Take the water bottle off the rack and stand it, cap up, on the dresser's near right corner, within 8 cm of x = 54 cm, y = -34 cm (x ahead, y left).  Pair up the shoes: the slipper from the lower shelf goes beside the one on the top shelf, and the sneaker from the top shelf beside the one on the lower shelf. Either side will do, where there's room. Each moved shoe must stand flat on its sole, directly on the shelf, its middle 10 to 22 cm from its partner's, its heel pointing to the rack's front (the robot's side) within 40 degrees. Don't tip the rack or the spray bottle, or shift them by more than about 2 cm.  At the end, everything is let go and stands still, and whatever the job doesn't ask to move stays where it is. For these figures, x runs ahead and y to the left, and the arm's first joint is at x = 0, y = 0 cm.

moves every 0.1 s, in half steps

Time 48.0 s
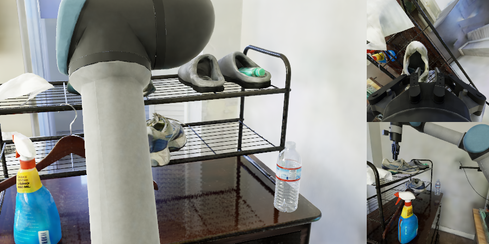C519 R449543529500599515540487591042

R496546504498502494500
R498546502
R498544502
R498536500
R498526498
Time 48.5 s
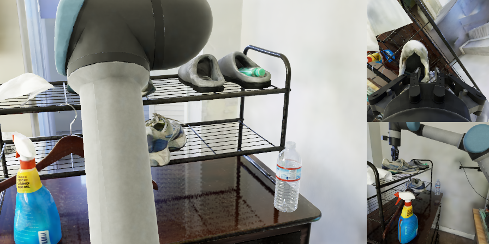C519 R448550529502599514540486591042

R500516498
R500508496
R500502496500500498460
R500502496500500498460
R502502496498500498460
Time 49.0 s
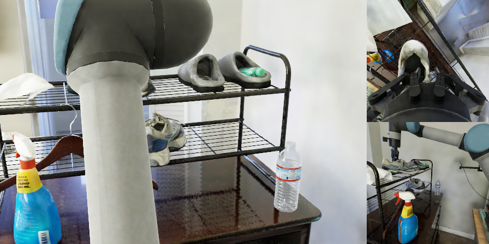C519 R448551529502599515540486591038

R502502496
R502502496498500500465
R502500498500500500479
R500500498500500500486
R500500500500500500486
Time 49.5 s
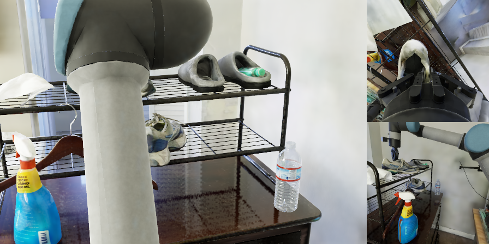C519 R448551529502599514540486591014

R500500500500500500486
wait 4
R500488500
R500476500
R500464500
R500456500
R500452500
R500450502
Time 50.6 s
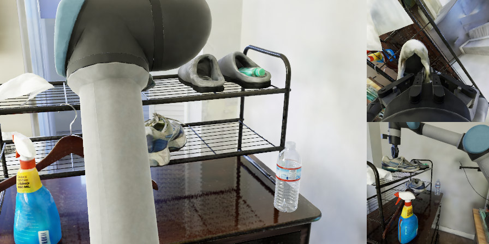C519 R448546529502599514540487591014

R500460502
R500472502
R500482502
R500490502
R500494502
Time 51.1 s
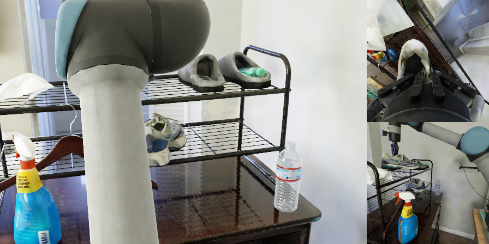C519 R448543529502599514540487591014

R500496502
hold
hold
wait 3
R498500502500484498490
R496500504502468498490
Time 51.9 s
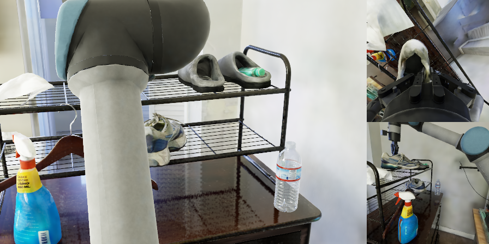C519 R448542529502599514538486591014

R494500502502452496490
R492500501504442496490
R492500497504436496490
R492498495504432496490
R495496492504432498490
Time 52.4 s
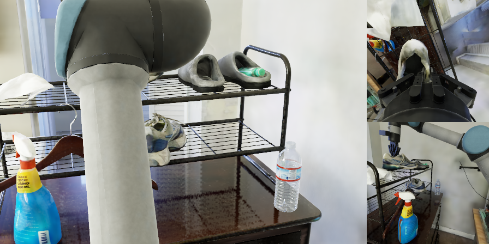C519 R447543530500599516509484598014

R497496490504432498490
R499494486502432500490
R501494484502434500490
R501494482502434500490
R501494480500434500490
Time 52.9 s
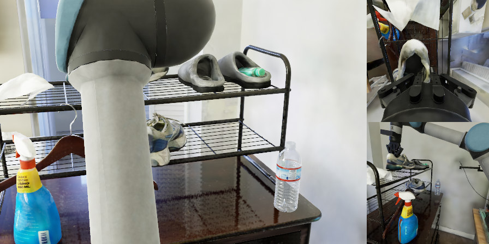C519 R446543528494599516475483595014

R502498478500434500490
R504500476500434500490
R504506474500434500490
R506510472500434500490
R506516470500434500490
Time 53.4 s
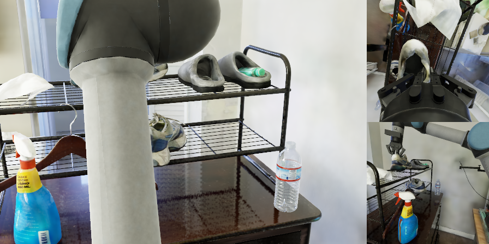C519 R446544525489599513443484581014

R506520468502434500490
R506524466502434500490
R508528466502436500490
R508522474500452500490
R507514480500466502490
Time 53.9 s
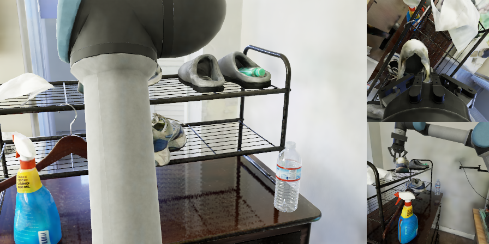C519 R447548521486599509420483558014

R505508486500478502490
R505508490500486502490
R505510492500492500490
R504510494
R504510496
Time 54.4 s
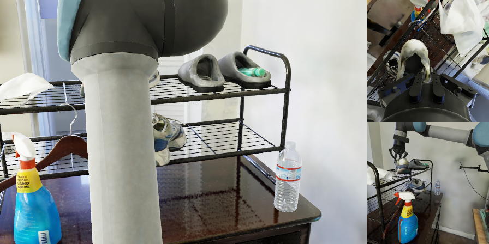C519 R447550520485599507416483552014

R504506496500500500514
R504502496500500500513
R504500496500500500513
R504500496500500500513
R504500496500500500513
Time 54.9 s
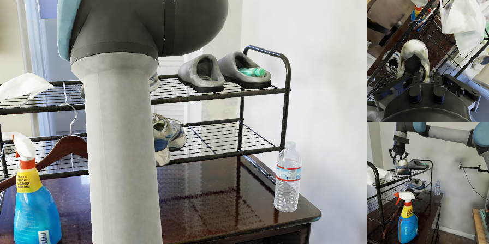C519 R447551519485599507416483552027

R502498496
hold
hold
hold
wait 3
R502500502515502491500
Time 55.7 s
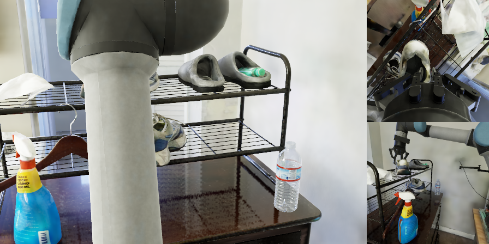C519 R447551519485599508416483552027

R502500504527504482500
R502500504540504475500
R502498502548504469500
R500496502552504466500
R500496500555504464500
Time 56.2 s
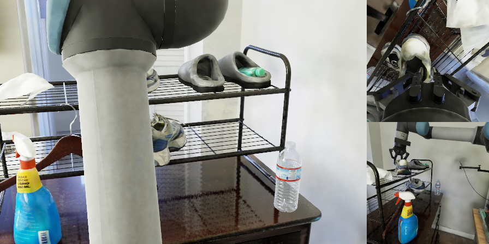C519 R448551520498596527415484550027

R500494500555506464500
R500494500557506464500
R500494500557506464500
R498494498557506464500
R498494498544504471500
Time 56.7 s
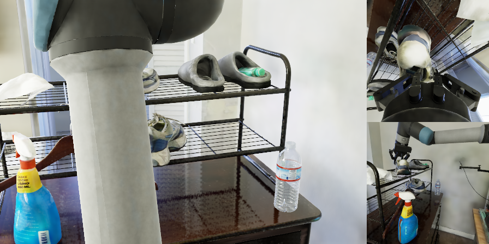C519 R449550521516583553413486548027

R498496496534502478500
R496496496521502485473
R496498496513500491473
R496500496506500494473
R496500498
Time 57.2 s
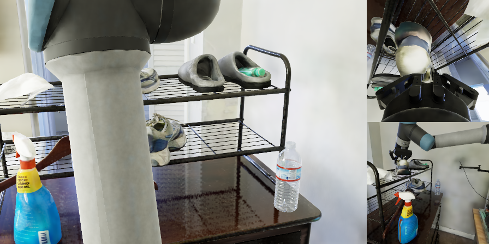C519 R449550520523575562413487548017

R496500498500500498480
R496500498500500500486
R496500500500500500486
R496500500500500500487
hold
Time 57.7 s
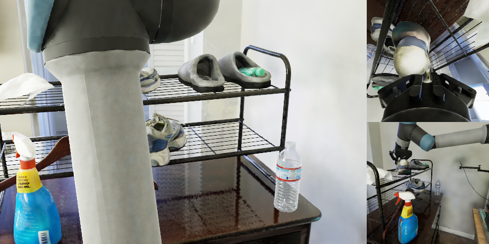C519 R448550520524574563413488547014

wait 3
R502488502
R502476502
R502466502
R502458502
R502452500
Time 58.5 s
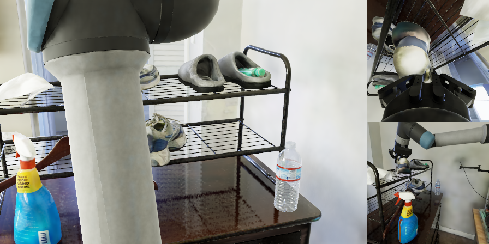C519 R448547520524575562413488548014

R502448500
R502456498
R502466498
R502476498
R502484498
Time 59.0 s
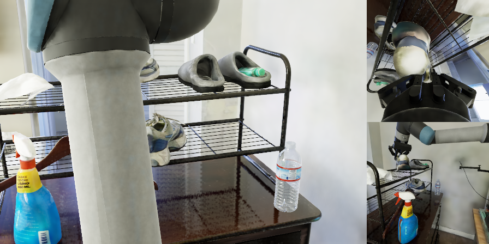C519 R448542520524575562413488548014

R502488498
R502490498
R502494500
hold
hold
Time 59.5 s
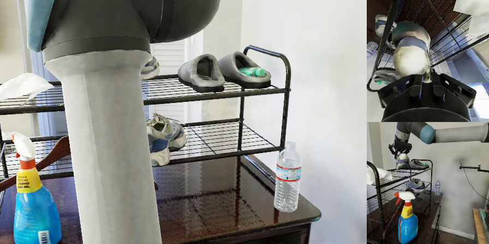C519 R448540520524574562413488548014

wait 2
R513498489498498500490
R539486457496494496490
R579476407493486491490
R621472348489478485490
R653478292485472481490
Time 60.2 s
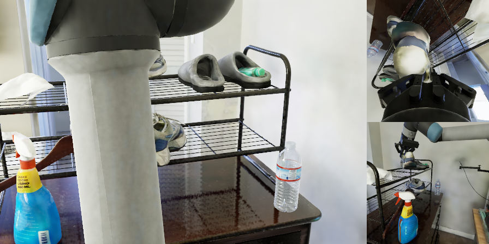C519 R456537511523575562410491543014

R626488324487476483490
R632508297485474481490
R629530282485472481490
R600534324489478485490
R597550316489476485490
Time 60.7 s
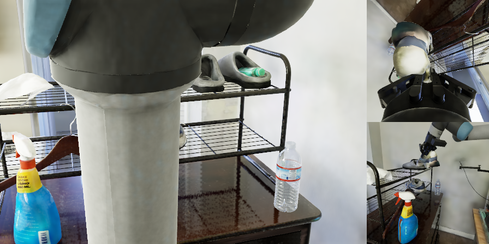C519 R476537481521577560405502531014

R582558331489478487490
R566556360491482489490
R545546399493486491490
R528534438494492494490
R514522467496496496490
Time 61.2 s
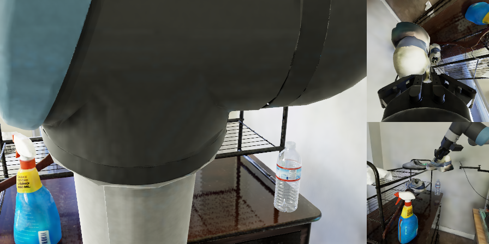C519 R485542462520578559403508523014

R507516484
R503512492
R502510496
R502508498
R500506498
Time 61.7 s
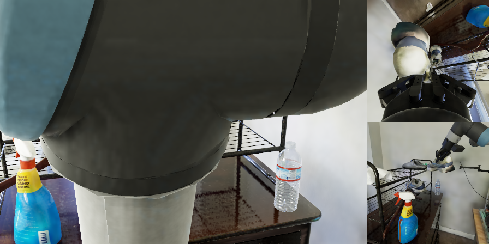C519 R486544461521578559403509522014

hold
hold
hold
R512516503498498502490
R544558507496498502490
R582612508494496504490
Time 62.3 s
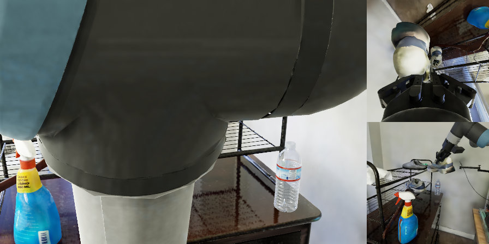C519 R487546460521579558403509522014

R616654504492494505490
R629672497494494506490
R613650490496494504490
R579606489498496504490
R549564491
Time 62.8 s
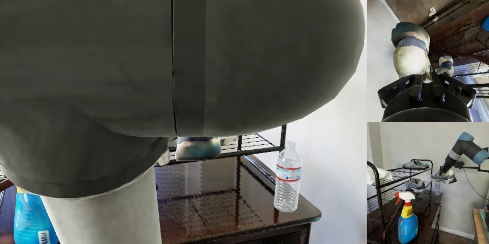C519 R503568460517582555402508519013

R524532496
R512514499
R504504500
hold
hold
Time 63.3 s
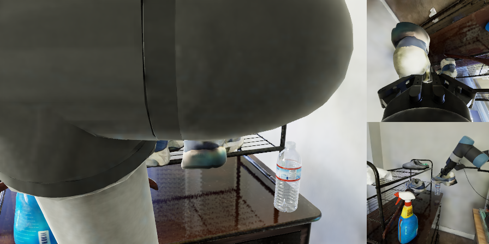C519 R506572460516582555402507518013

hold
R499500516500496502490
R500510556500488506490
R504524613499476514490
R514540673503464520490
R533556721508454527490
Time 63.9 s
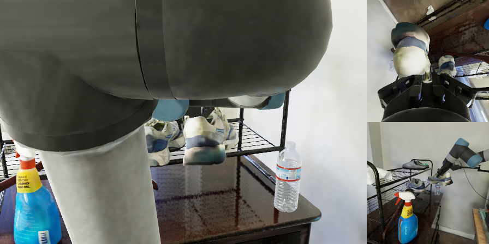C519 R506575471507583556401502510013

R553568746514448531490
R549556696512460525490
R563560685516460523490
R567558659519466519490
R561550629517472515490
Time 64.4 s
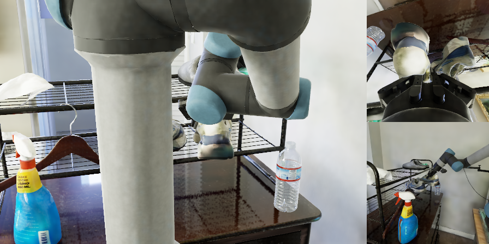C519 R514584501484578561401489487013

R548536592513480511490
R530522556510488507490
R518512531506494504490
R509504517
R503502510
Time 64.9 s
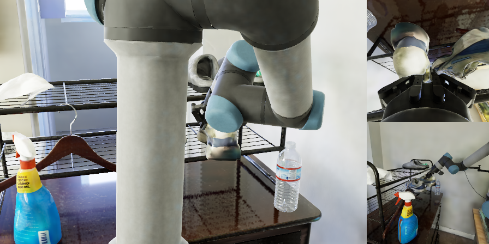C519 R519588509476574563403486480013

R502500506
R500500504
R500498502
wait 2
R497506510
R497514518
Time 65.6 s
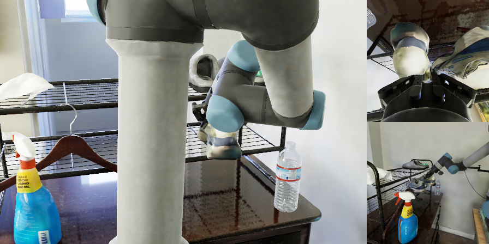C519 R519588510476574563403486480013

R497516520
R497518518
R495516512
R496516506
R496512502500500498519
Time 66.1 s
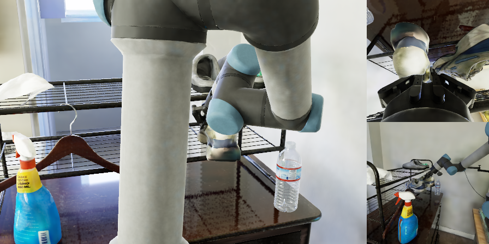C519 R519590513476574563403486480013

R496508500500500498519
R496506500498500500519
R496506498498500500519
R496504498498500500518
R496504498
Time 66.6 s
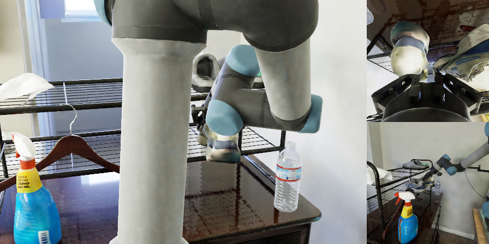C519 R519591513477574563403486480032

R496504498
hold
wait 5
R505492492
R507482484
R509472479
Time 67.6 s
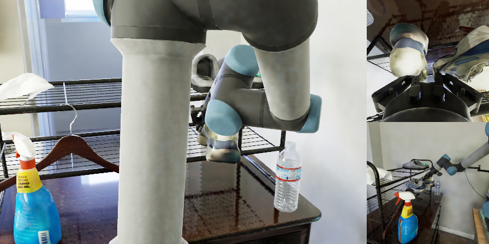C519 R518591512477574563403486480032

R512464473
R514460471
R514460469
R514458469
R514460469
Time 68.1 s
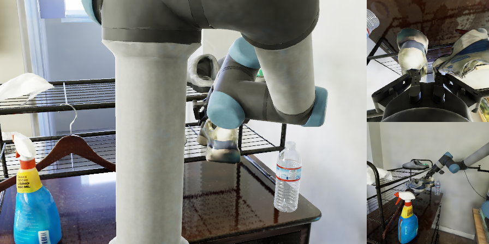C519 R520586508477575562403486480032

R514458469502500500540
R516458469502500500540
R516458469502500500540
R516458469502500500540
R516458469502500500540
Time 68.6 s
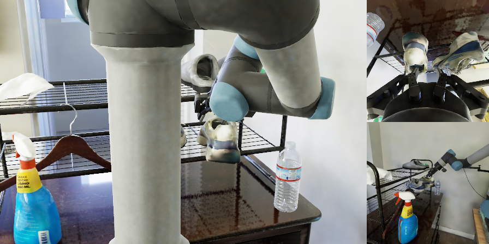C519 R522580503476574563403486480059

R514458469502500500533
R514458469502500498519
R512468477500500498513
R509476485500500498510
R507484490
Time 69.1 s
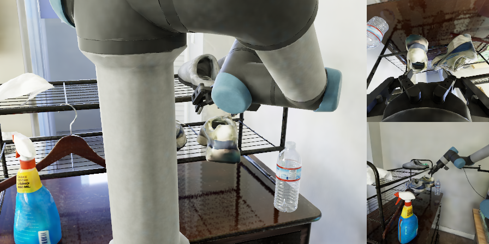C519 R523576499476574562403486480085

R506490496
R504490498
R504492500
R504494500
R502496502
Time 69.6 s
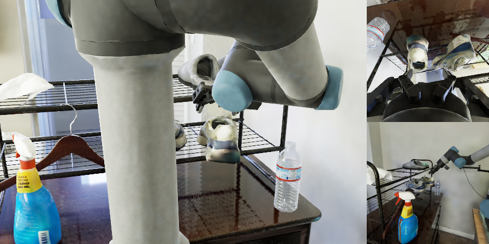C519 R523575499477575562403486480085

hold
hold
hold
hold
hold
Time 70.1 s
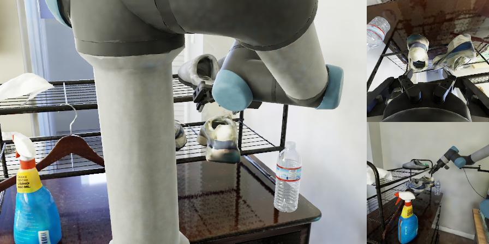C519 R524574499477574563403487480085

hold
hold
hold
hold
hold
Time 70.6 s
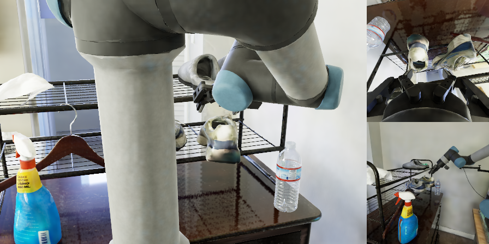C519 R524575499477574563403487480085

hold
hold
hold
hold
hold
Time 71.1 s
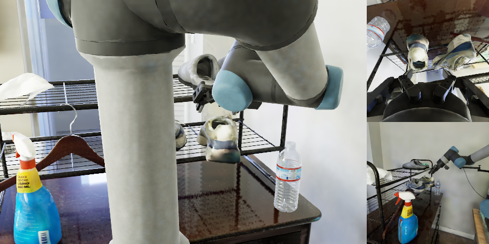C519 R524575499477574563403487480085

done
